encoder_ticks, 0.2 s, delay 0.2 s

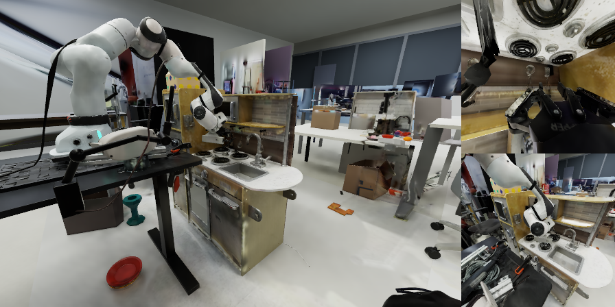R joints 26 53 -33 -114 143 123 -145, 688 11 159, 76 40 -51, -46 89 1, 45. Camera -49 -955 404, 60 74 -29, 78 -63 0
2348,2646,1677,747,3670,3446,403,45

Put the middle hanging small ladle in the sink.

2282,2757,1717,874,3812,3353,343,44
